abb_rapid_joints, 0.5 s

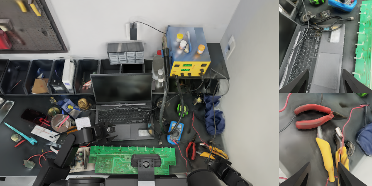R joints 42 27 -43 -124 -3 63 23, 175 -365 78, 61 20 -77, 73 -52 44, 42. L joints 8 -42 -11 119 47 -50 -57, 316 150 169, 34 -69 -64, -94 -20 -28, 52. Camera -22 20 1180, 49 -1 -87, -2 -100 0
T_ROB_R: MoveAbsJ [42.0,27.4,-42.7,-124.5,-2.9,63.5,23.0], vmax, fine, tool0;
T_ROB_R: g_MoveTo 41.5;
T_ROB_L: MoveAbsJ [7.9,-41.7,-11.4,119.3,46.8,-50.3,-56.6], vmax, fine, tool0;
T_ROB_L: g_MoveTo 51.7;

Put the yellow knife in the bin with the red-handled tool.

T_ROB_R: MoveAbsJ [40.6,27.1,-41.2,-122.3,-0.1,62.8,21.4], vmax, fine, tool0;
T_ROB_R: g_MoveTo 42.1;
T_ROB_L: g_MoveTo 51.6;
